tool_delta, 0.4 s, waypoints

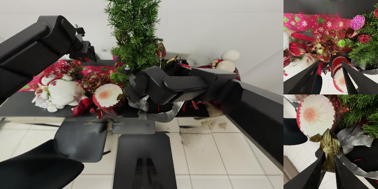R -46 337 176, -42 90 9, 71 26 65, 29. L -288 285 379, -1 96 27, 100 0 0, 60. Base. Camera 559, 0 87 49, 100 0 0

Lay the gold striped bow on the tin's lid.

R569474530505500482496 L500500500500500500499 B500500500
